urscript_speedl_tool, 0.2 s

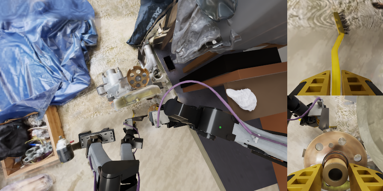R 118 471 -46, -45 89 -4, -18 -5 98, 31. L -19 776 -149, 16 80 57, 96 -25 8, 11. Camera 849, 9 99 9, 100 -9 0

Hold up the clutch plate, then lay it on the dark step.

speedl(in_tool([-0.239, 0.094, -0.077, -0.33, -0.38, 0.39]), a=5) # right
rq_move(255) # right
speedl(in_tool([0.068, -0.033, 0.192, 0.15, 0.16, 0.13]), a=5) # left
rq_move(255) # left
